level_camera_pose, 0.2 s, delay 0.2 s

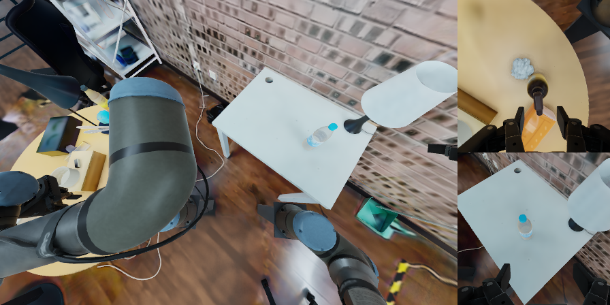R 514 328 124, -9 87 49, 99 0 17, 87. L -613 535 -16, 0 100 1, 60 1 -80, 48. Camera 761, -4 95 32, 100 5 0
R629582281491587549599500517087 L347634246500600501560501420048

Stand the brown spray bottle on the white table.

L346647246500600500566501425049
